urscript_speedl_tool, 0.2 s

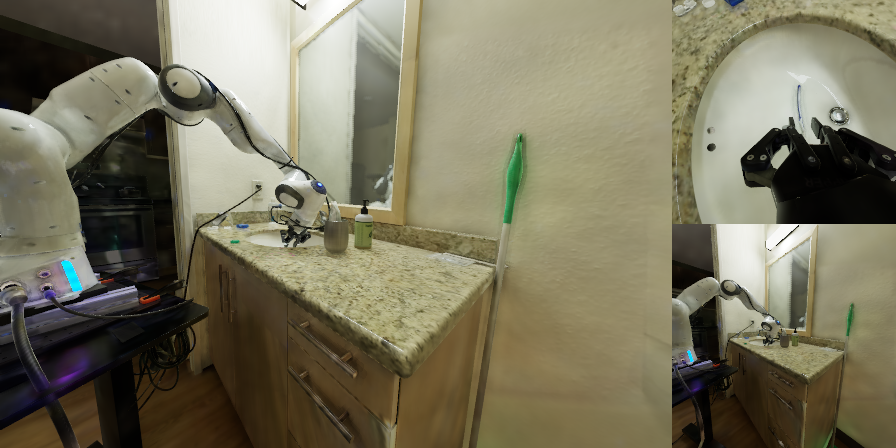R -200 243 947, -40 77 49, 85 12 50, 36. Camera 202, 0 14 99, 100 -3 0

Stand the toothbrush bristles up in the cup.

speedl(in_tool([-0.030, 0.033, 0.150, 0.09, -0.01, -0.11]), a=5)
rq_move(148)
